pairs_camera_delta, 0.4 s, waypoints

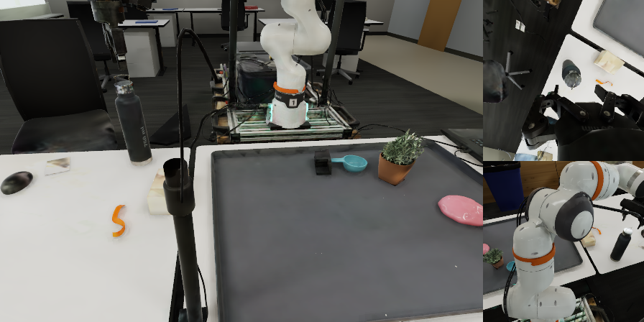R -343 -268 825, 0 85 53, 51 45 -73, 87. Camera 507, 0 -85 -52

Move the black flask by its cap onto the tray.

position x=+2 y=+49 z=+35 rotation rx=-0.3 ry=+0.0 rz=+0.0 grip=+1
